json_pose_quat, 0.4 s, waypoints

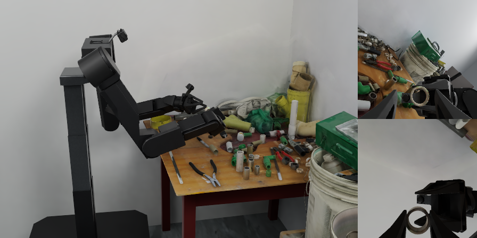R 472 6 175, 3 100 6, -81 6 -58, 25. L 452 58 194, 80 -59 12, -50 -54 67, 42. Camera 84 -1758 797, 13 93 -34, 99 -14 0
{"right": {"position": [0.472, 0.006, 0.175], "rotation": [0.653, -0.605, 0.321, 0.324], "gripper": 0.025}, "left": {"position": [0.452, 0.058, 0.194], "rotation": [0.477, 0.663, 0.035, 0.576], "gripper": 0.042}}

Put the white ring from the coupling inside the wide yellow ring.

{"right": {"rotation": [0.651, -0.607, 0.321, 0.325], "gripper": 0.020}, "left": {"position": [0.451, 0.052, 0.197], "rotation": [0.477, 0.660, 0.029, 0.579], "gripper": 0.043}}
